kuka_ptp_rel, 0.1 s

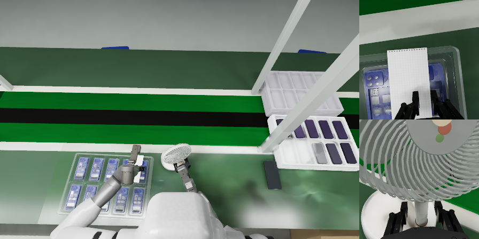R joints -11 11 -41 -93 -7 5 -23, 418 13 81, 92 33 -21, 37 -90 24, 44. L joints -6 50 31 -116 -97 47 60, 376 247 49, 42 -2 -91, -6 -100 0, 19. Camera 39 18 1214, 49 0 -87, 2 -100 1

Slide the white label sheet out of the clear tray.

R: GRIP(43.0)
L: PTP_REL {A1 0.05, A2 -0.13, A3 0.16, A4 0.10, A5 0.41, A6 -0.13, A7 -0.15}
L: GRIP(25.1)
